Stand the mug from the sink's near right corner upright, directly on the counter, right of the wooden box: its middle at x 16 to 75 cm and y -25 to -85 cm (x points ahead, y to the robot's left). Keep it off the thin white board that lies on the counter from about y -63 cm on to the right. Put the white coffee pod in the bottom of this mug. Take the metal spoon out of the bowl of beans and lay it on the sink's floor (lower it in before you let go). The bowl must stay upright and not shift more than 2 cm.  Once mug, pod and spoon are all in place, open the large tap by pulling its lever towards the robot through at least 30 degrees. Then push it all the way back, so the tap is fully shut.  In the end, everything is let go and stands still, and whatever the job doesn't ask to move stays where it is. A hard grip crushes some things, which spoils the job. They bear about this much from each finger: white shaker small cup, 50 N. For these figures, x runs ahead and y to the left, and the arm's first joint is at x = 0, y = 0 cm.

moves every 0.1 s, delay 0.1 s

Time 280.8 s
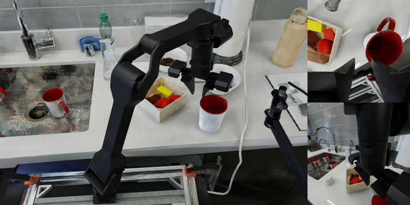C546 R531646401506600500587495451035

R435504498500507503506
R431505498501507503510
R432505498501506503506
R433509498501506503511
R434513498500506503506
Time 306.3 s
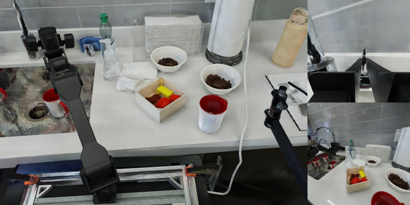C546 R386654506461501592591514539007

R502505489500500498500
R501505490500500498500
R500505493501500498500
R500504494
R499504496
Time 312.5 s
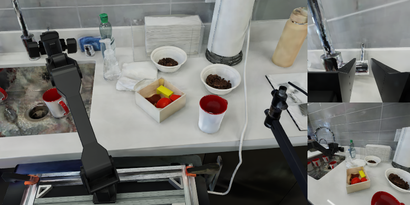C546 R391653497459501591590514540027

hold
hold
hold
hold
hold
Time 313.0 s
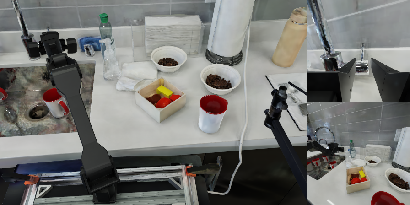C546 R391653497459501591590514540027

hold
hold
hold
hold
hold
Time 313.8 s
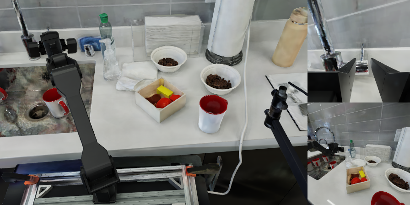C546 R391653497459501591590514540027

done
